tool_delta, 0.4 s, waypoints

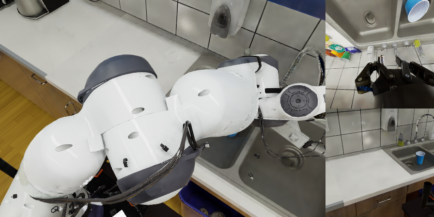R 462 668 471, 51 71 48, -69 1 72, 60. Camera 1098, 0 83 56, 100 0 0

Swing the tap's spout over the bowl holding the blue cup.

R491484511501495503500
